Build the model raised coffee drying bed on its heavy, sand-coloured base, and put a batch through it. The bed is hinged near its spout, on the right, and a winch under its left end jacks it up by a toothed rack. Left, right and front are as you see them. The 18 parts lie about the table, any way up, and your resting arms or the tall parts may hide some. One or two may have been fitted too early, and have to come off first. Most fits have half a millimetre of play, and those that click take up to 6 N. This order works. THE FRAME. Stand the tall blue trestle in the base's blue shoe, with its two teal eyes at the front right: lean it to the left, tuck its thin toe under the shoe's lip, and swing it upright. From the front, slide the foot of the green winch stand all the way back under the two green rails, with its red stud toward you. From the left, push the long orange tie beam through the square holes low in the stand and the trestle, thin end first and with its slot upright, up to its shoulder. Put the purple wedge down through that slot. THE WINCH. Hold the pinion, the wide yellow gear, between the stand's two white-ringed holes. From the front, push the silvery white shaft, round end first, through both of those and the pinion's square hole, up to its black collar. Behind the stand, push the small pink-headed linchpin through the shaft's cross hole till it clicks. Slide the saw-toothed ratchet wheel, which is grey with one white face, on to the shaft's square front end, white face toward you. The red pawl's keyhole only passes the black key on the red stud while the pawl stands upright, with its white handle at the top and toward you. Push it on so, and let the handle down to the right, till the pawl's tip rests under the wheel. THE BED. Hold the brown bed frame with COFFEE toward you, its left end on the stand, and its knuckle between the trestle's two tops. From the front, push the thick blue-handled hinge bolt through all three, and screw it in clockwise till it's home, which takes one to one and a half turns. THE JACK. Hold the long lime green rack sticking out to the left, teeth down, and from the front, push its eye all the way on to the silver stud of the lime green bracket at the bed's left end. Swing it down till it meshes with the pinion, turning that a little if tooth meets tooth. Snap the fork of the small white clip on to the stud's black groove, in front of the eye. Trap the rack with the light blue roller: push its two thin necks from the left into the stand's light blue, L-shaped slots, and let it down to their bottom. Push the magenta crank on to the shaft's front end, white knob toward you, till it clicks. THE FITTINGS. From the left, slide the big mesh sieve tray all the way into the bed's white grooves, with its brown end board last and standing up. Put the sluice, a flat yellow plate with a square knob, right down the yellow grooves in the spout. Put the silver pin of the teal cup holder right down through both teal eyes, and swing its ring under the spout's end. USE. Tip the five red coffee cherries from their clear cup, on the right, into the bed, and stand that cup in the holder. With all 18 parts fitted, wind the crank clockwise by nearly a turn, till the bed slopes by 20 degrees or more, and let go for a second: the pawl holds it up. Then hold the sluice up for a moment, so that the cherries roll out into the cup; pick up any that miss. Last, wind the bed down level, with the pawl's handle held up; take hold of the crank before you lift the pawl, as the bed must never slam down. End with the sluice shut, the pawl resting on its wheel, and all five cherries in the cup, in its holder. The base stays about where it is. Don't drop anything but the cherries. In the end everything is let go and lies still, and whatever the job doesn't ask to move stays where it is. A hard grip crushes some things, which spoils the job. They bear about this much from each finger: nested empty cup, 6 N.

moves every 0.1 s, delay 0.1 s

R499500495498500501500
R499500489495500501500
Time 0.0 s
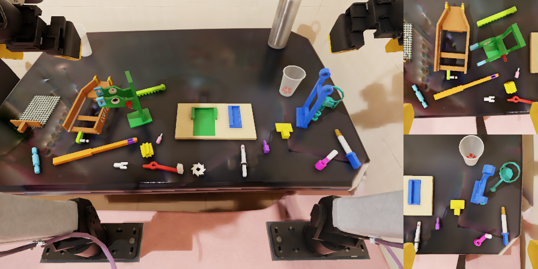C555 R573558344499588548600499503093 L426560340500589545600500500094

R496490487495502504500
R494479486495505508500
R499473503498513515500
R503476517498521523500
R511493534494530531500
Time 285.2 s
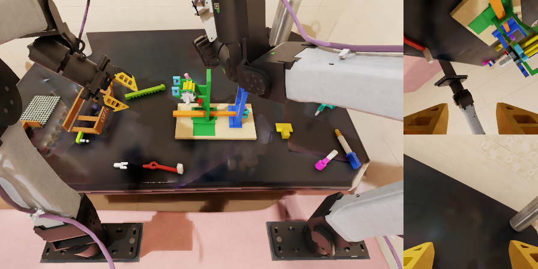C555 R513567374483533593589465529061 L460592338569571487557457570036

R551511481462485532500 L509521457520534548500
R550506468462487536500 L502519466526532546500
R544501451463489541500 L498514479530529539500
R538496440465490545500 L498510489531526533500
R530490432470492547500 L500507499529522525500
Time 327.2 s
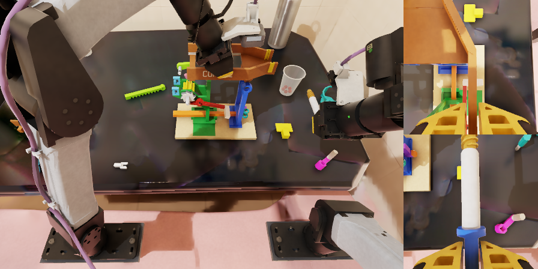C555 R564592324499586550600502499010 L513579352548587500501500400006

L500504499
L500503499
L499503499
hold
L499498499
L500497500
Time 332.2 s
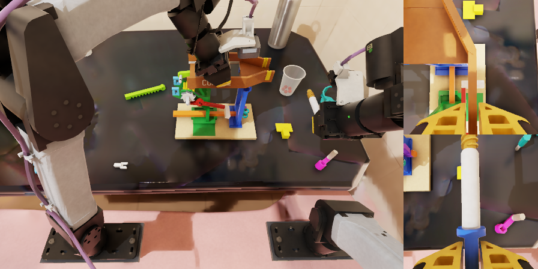C555 R564592324499586550600502499010 L513585352550587500501500400006

L498501500
L498502500
L498501500
L498501500
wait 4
R500500497498500500491
R500499494497500500491
R498488494497500501491
R497477495497500502491
R492466500501501507491
R487464503504502511491
R477472502505502518491
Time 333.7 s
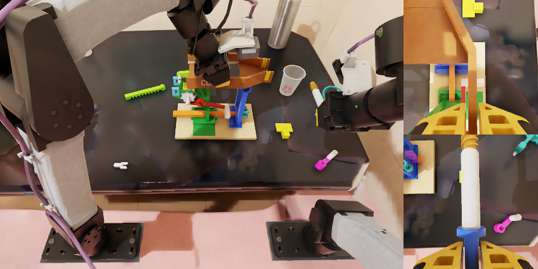C555 R562584325496585552600505499010 L513585352549587500500500400006

R469477502505503524491
R458480501505502532491
R449478503506501539491
R444479501507500543491
R443484498506499545491
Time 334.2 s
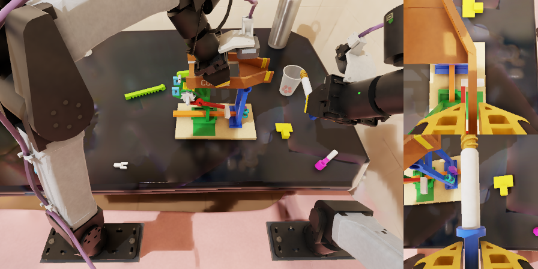C555 R550578326470577557592538497010 L513585352549587500500500400006

R446496494502499542491
R450501493501499538491
R455512491501497529491
R460520490501496522491
R466520494502494516491
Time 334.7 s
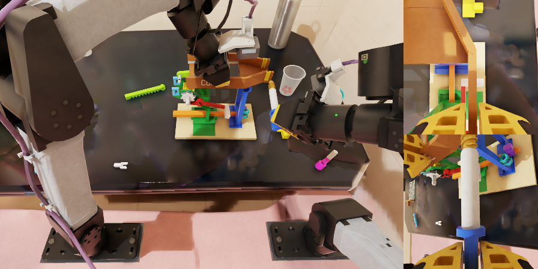C555 R532586319441560554571571498010 L513585352549587500500500400006

R472516499503494512491
R481508512504496508491
R487502519505497506491
R494498523503500504491
R497500521501501503491
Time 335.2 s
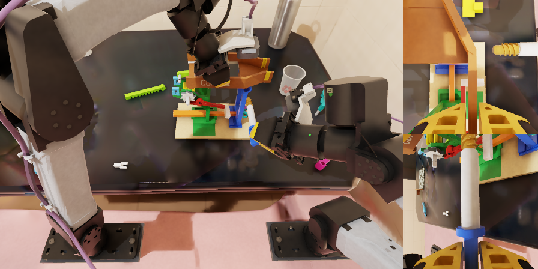C555 R525594321434557549565576500010 L513585352549587500500500400006

R499498515502501502491
R498495509503499503491
R497493505504498503491
R497493504504498503491
R497494503504498502491
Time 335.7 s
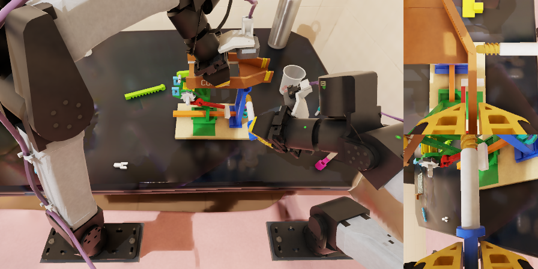C555 R526595324435557549565576497010 L513585352549587500500500400006

R497495503504498502491
R498496502503498501491
R499498501
hold
hold
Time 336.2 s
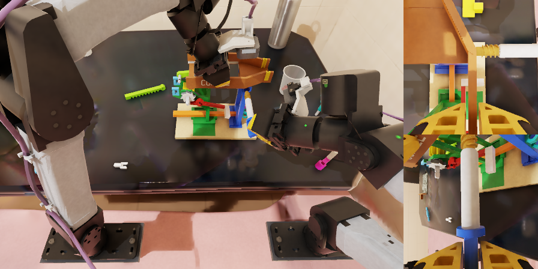C555 R525593324433554550563577501010 L513585352549587500500500400006

hold
hold
hold
R500501502
R500501503499501501491
R501501507
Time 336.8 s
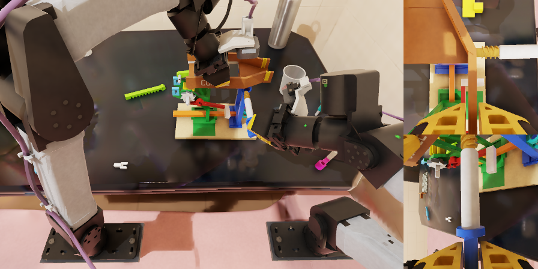C555 R525594325433555550564577501010 L513585352549587500500500400006

R501500509499502500491
R501500509
R501499508499501500491
R501495506
R500493504
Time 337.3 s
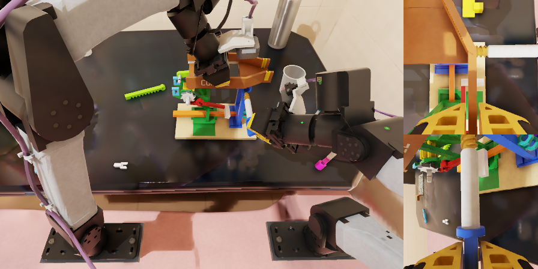C555 R525596327434557548564577497010 L512585352549587500500500400006

R499492504
R500492504
R500492504
R500491504
R500491504
R500491504
R500492503
R500492503
R500493503
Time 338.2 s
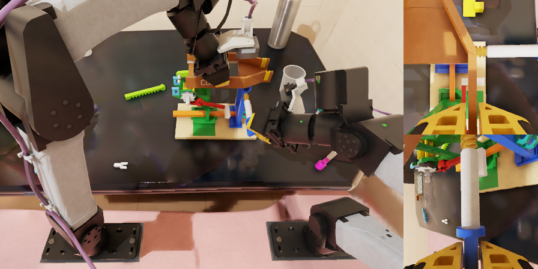C555 R525597327434558547564577496010 L512585352549587500501500400006

R500494503
R500495503
R500496503
R500497503
R500497503
R500497503
R500497503
R500497502
R500497502
R500497502
R500497502
R500497502
R500497502
R500498499501500500491
R500499496499500499491
R500495496501500500491
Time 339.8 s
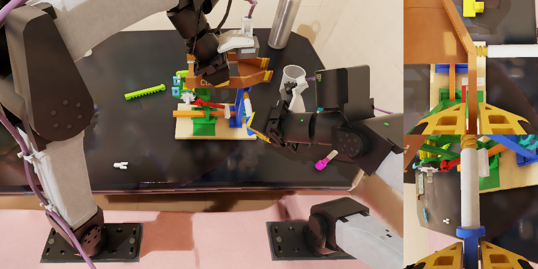C555 R525595327433557548564577497010 L512585352549587500501500400006

R500492497502500500491
R501496497
R500503495
R500503495
R500503495
R501504495
R501504495
R501503495
R500504495
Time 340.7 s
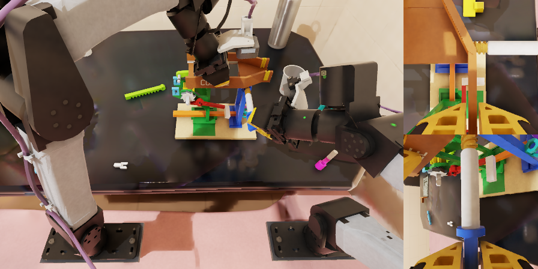C555 R525592328433555551563578499010 L512585352549587500501500400006

R500504496
R500504497
R500504498
R500504498
R500504498
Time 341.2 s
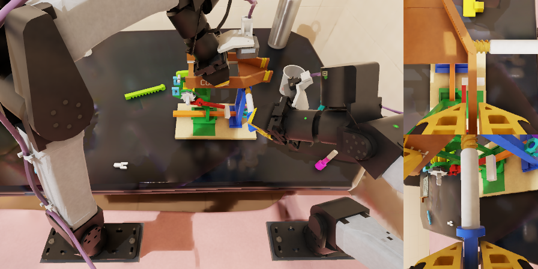C555 R525592327434555551563578499010 L512585352549587500501500400006

R500505498
R500505498
R500505498
R500505498
R500505498
R500505498
R500505498
R500505498
R500504498
R500504498
R500504498
R501504498
R501504499 L502500501
R501505499 L503499501
R501507499497501499491 L503499501
R501508499497501499491 L503499501
R501507499497501499491 L502499502
R500506499 L502499502
R500506499 L502499501
R500506499 L502499502
R501505499 L503499502
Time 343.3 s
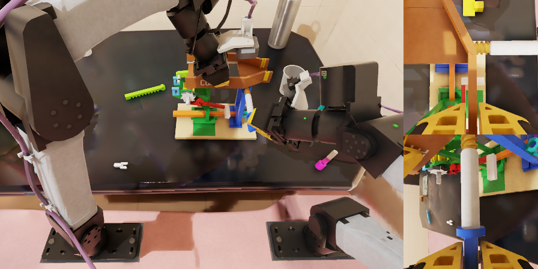C555 R525592327433555550564577499010 L512585352549587500501500400006

R501504499 L503499502
R501504499 L503499502
R501504499 L502499502
R500503499 L502499501
R500502499 L502500501
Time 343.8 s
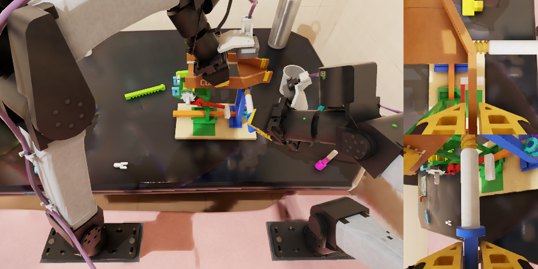C555 R525593327434556550564577498010 L512585352548587500501499400006

hold
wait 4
R500499501501499500491 L503499501500500498495
R499497502502499501491 L504499501
R499497505 L503499501
R499497506 L503499501
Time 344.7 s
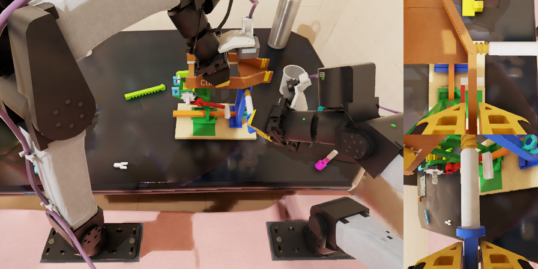C555 R525594327434557549564577497010 L512585352548587500501499400006

R499498507 L503499501
R498497507503500500491 L503499501
R498497507503500500491 L503499501
R499497507 L503499500
R499497507 L503499500
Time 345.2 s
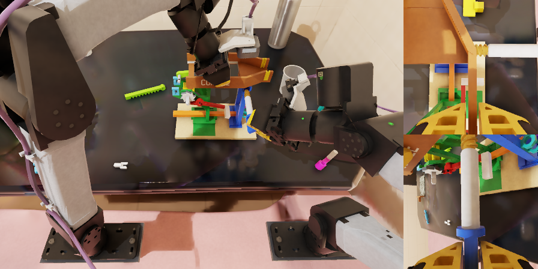C555 R525594327434557549564577497010 L513585352549587500501499400006

R499497507 L503499500
R499497507 L503499500
R499497507 L502499500
R499497507 L502499500
R499497507
R500497506
R500497506
R500498504
R500498503
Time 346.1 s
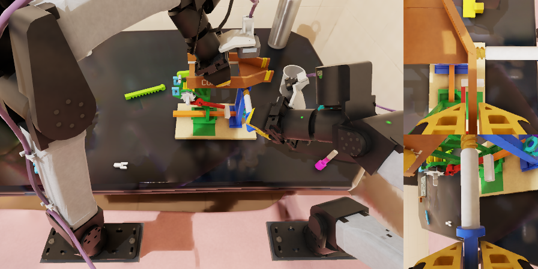C555 R525594329434556550564577498010 L513585352549587500501499400006

R501498501
R501498500
hold
R499497500502498502491
R498494500503497503491
R499494501504498505491
R498493501504497507491
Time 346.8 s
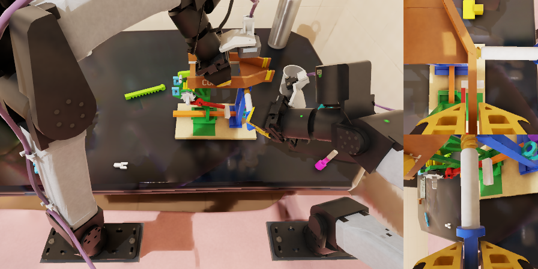C555 R525594329434556551563577497010 L513585352550587500501499400006

R497493502504497509491
R497494504503497509491
R497495505503498509491
R498495507502499509491
R499494510503500508491
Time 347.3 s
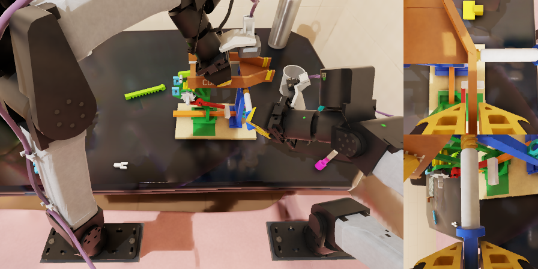C555 R525594329428549549557582500010 L513585352550587500501499400006

R500493513503500507491
R500500500500500500491
R500500500500500500491
hold
R503503502
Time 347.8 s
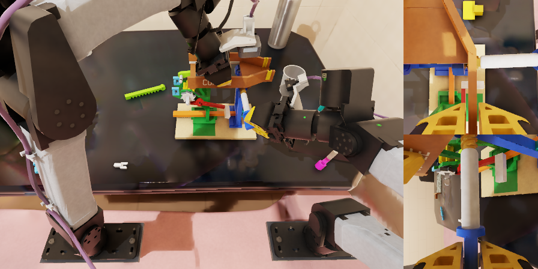C555 R524593329425546547553585501010 L513585352550587500501499400006

R503503502499503499491 L497500500
R504503502499504499491 L495500500
R506503501499505499491 L496500500
R507504501500506499491 L496500499
R507504500500506499491 L497500499
R506503499500505499491 L496500499
R504502499499503500491 L496500499
R503501499 L496500499
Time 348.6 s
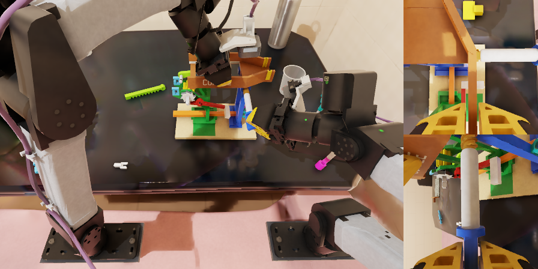C555 R525594329427547550554584500010 L513585352550587500501499400006

R502501499 L497501499
R502501499 L497500498
R502501499 L497500498
R502501499 L497500498
R502501499 L497500498
R502501499 L497500498
